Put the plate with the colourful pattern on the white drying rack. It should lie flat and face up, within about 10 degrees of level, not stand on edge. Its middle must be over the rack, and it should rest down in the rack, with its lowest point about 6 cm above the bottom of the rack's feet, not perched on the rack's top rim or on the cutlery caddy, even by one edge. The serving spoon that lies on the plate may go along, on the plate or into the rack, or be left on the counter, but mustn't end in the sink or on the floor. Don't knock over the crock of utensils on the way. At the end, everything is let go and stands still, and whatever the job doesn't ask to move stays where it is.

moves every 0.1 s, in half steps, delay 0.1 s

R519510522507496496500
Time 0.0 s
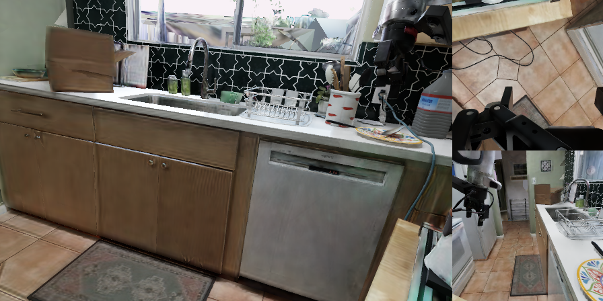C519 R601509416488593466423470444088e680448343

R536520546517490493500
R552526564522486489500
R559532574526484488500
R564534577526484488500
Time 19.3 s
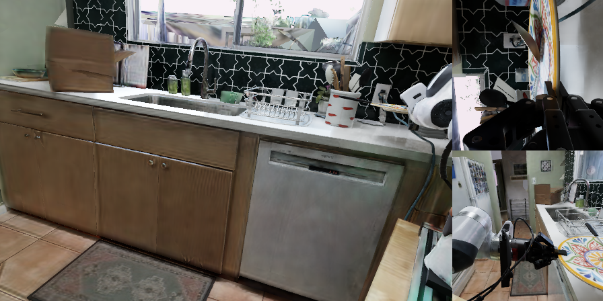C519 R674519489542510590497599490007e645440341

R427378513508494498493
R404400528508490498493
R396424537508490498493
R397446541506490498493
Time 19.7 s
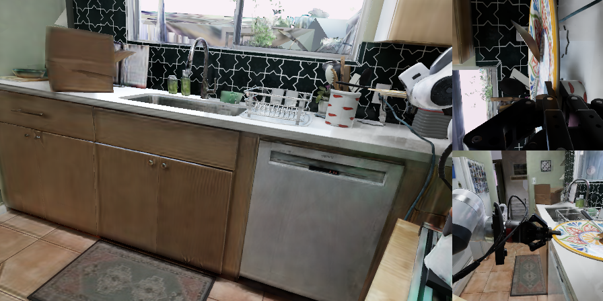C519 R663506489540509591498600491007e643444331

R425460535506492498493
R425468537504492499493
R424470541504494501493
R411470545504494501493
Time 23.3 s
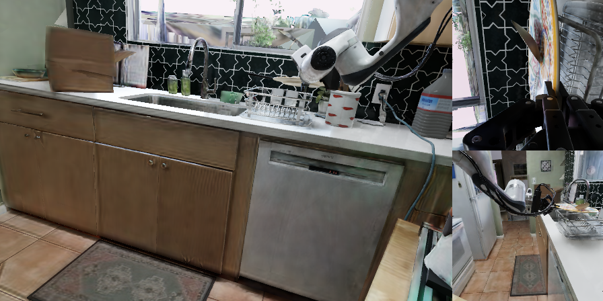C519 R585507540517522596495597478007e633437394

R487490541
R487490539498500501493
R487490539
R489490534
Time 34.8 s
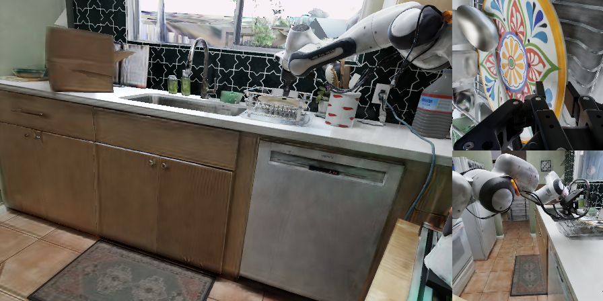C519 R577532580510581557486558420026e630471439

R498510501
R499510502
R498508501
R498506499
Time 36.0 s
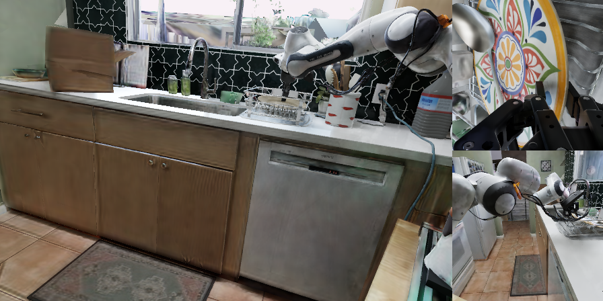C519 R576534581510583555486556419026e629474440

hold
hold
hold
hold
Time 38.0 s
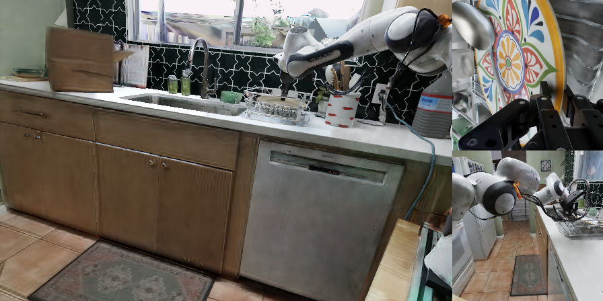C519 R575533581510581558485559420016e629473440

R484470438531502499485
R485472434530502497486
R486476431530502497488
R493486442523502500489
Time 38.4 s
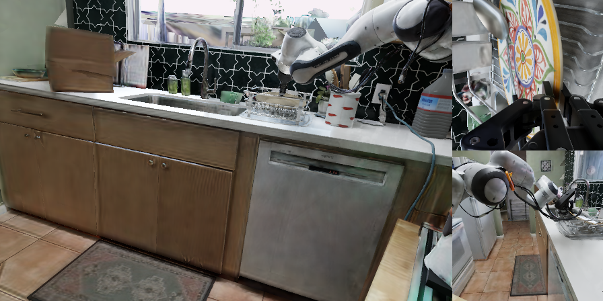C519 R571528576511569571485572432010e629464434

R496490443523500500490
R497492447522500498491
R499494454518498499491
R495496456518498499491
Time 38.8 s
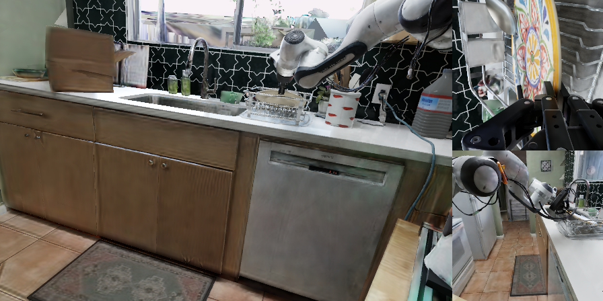C519 R570526572513562577485578439008e628460429

R496494457520498498492
R494494458520498498492
R494496458520498498493
R494494458520498498493
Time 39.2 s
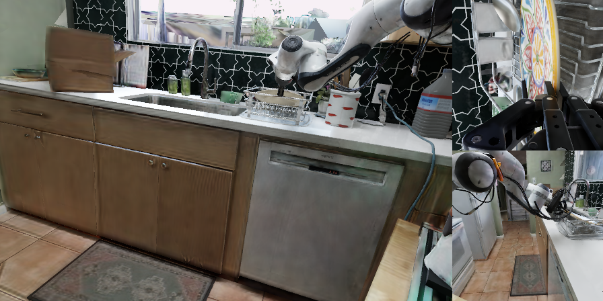C519 R568525570515554583487584447007e626458426

R496494459520498498493
R500496465515498500494
R503496468508498500494
R507494473
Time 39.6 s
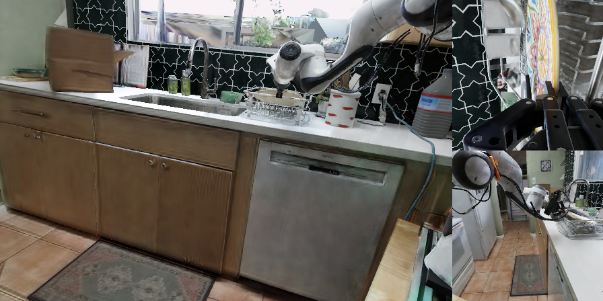C519 R567525568515547587488588454006e625456424

R508494477
R508494479
R508496479
R507494481
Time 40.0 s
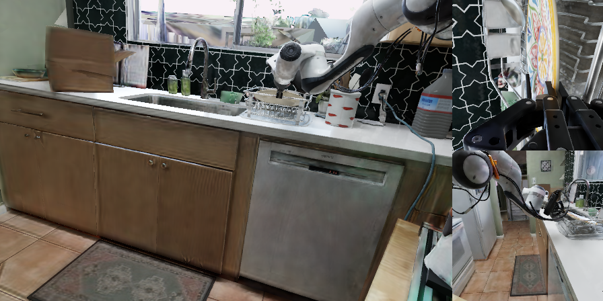C519 R567525566515546587488589455006e625455423

R506496486
R504496493
hold
hold
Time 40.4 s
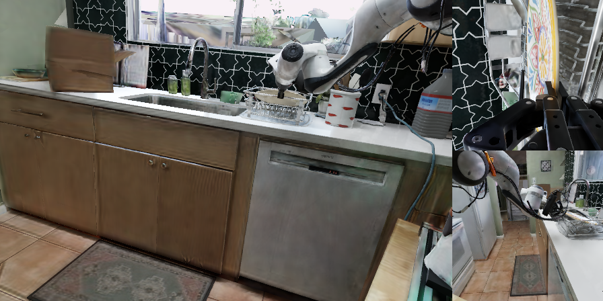C519 R568524564515546588488589456006e626453421

R495500506
R495500506
R495500506
R495500506
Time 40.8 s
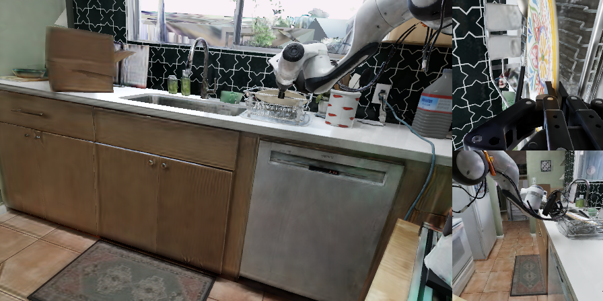C519 R568524564514546588488589456006e626453421

R495500506
R495500506
R495500506
R495500506
R497500505
R497500505
R497500505
R497500505
R499502504
R499502502
hold
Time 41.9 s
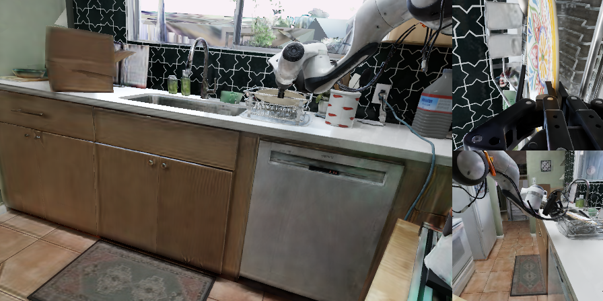C519 R568524564514546588488589456006e626453421

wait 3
R498498494
R499496488
R494474460500500500514
R492452431500502500511
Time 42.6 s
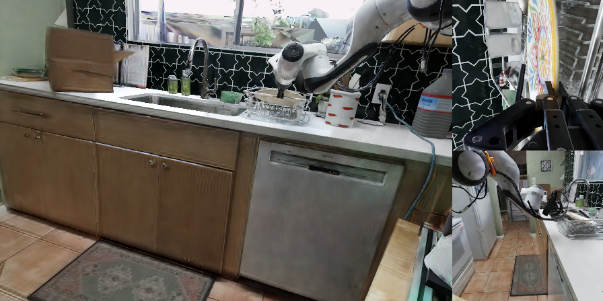C519 R567524564514546588488589456006e626452420

R493432400500502500511
R500426373
R511422376496506495500
R523426385494506493500
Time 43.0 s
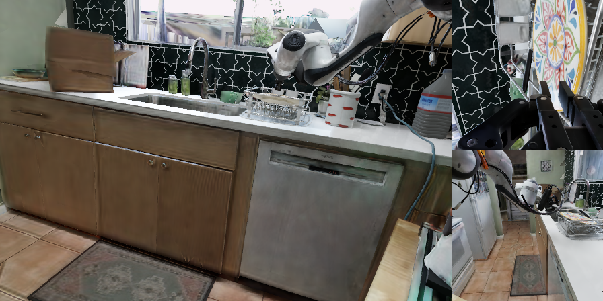C519 R561513556510544589486589457017e626448414

R530436410494506493540
R532446432494506493540
R534476452493506492540
R531502464493506492540
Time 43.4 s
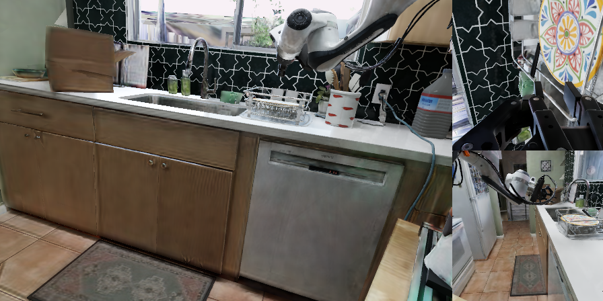C519 R560499546511543590486590458034e629442404

R527522471492506494540
R526528474492506494540
R524526476492506494531
R524524476492506494521
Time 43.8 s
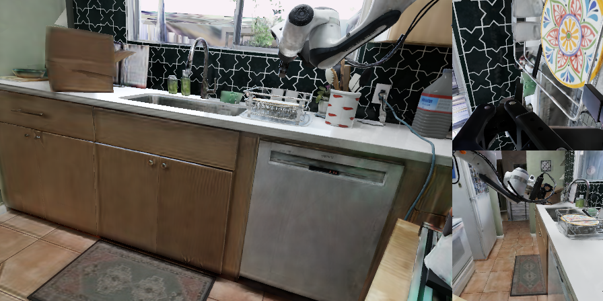C519 R561498545511544589487590458072e629441402

R519518480494504495512
R512508484
R507502490
R505498496
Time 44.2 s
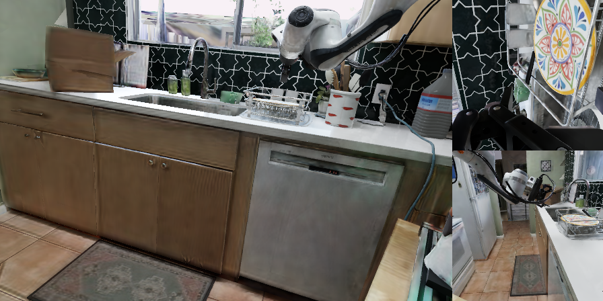C519 R564501543514546588488589456089e629440400

hold
hold
R499502504
R499502504
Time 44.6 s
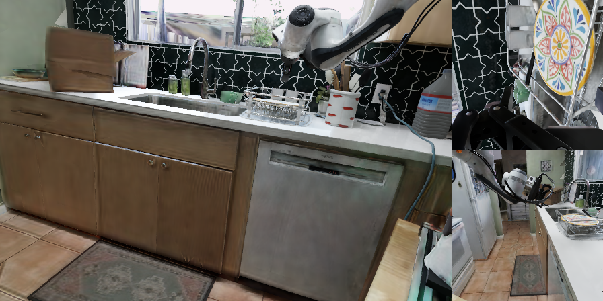C519 R564500542515546588488589456089e630440399

R497502505
R497502503
R497502503
R497502503
R497502503
R497502503
R497502503
R497502503
R497500503
R497500503
R497498503
R497498503
R497498503
R497498503
R497498503
R497498503
R499498502
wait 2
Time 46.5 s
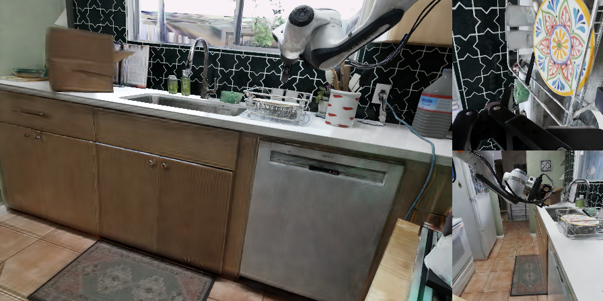C519 R564500542514546588488589456089e630440400

hold
hold
hold
hold
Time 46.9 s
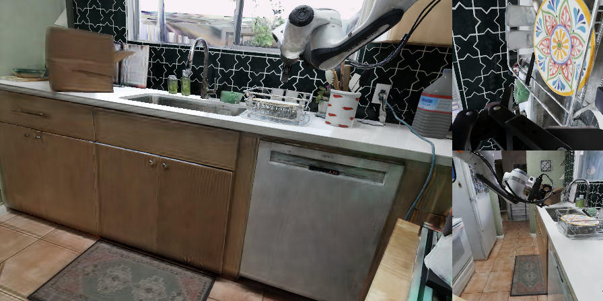C519 R564500542514546588488589456089e630440400

done
